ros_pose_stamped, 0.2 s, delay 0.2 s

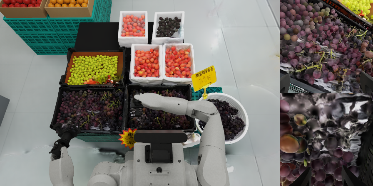R 487 102 124, 12 0 -99, 0 100 0, 37. L 288 534 245, 80 1 -60, 31 -86 40, 89. Camera 63 59 1325, 40 2 -91, 2 -100 -2
right_pose: {position: {x: 0.4874, y: 0.1017, z: 0.1237}, orientation: {x: 0.002, y: 0.998, z: 0.001, w: 0.060}}
right_gripper: {position: 0.0374}
left_pose: {position: {x: 0.2882, y: 0.5342, z: 0.2454}, orientation: {x: 0.862, y: 0.235, z: 0.435, w: 0.111}}
left_gripper: {position: 0.0889}

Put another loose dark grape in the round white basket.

right_pose: {position: {x: 0.4895, y: 0.1138, z: 0.0995}, orientation: {x: 0.004, y: 0.998, z: 0.001, w: 0.061}}
right_gripper: {position: 0.0383}
left_pose: {position: {x: 0.2881, y: 0.5344, z: 0.2457}, orientation: {x: 0.862, y: 0.235, z: 0.435, w: 0.111}}
